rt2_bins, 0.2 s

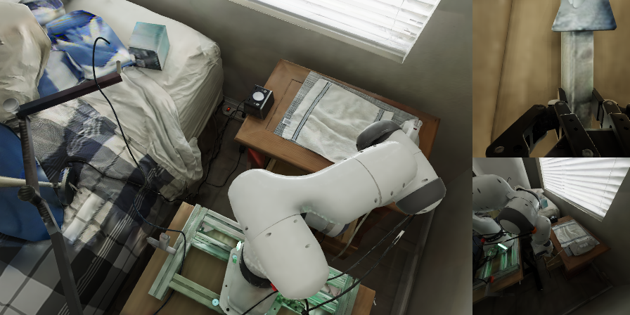R 344 -64 69, 9 28 -95, 98 13 14, 32. Camera -202 -3 1433, 41 17 -89, 40 -92 1

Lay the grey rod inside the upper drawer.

0 129 128 123 128 128 129 255
